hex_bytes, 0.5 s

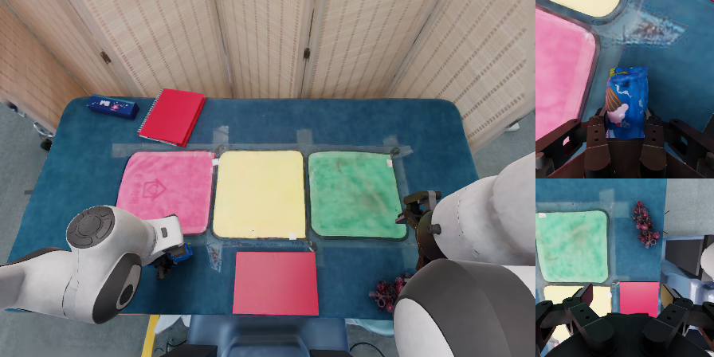R 218 436 66, 2 100 4, -3 4 -100, 85. L -276 715 95, 0 100 0, 35 0 -94, 38. Camera 761, -2 91 40, 100 2 0

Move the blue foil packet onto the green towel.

8008008008008008000038787FC7327FA8068008FE
